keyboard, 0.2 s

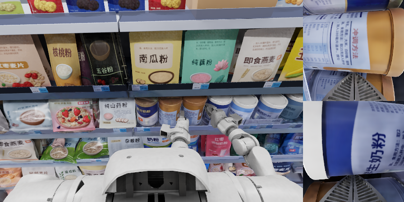R 297 688 751, -27 18 95, 5 98 -17, 0. L 155 682 689, 19 18 97, 3 -98 17, 0. Camera 795, -1 65 76, 100 2 0

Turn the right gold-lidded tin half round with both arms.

R> a9 r1 w1 L> d7
